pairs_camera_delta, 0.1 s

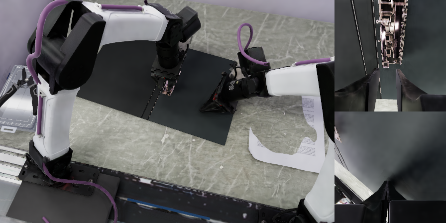R 111 -14 799, -62 14 77, 69 57 45, 0. L -5 -81 808, 4 33 94, 94 31 -15, 23. Camera 712, 0 -47 -88

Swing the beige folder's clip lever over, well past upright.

R: position x=+3 y=+6 z=+3 rotation rx=-0.9 ry=+1.3 rz=-0.7 | L: position x=-2 y=+7 z=+14 rotation rx=+0.0 ry=-0.1 rz=-0.3 grip=-1
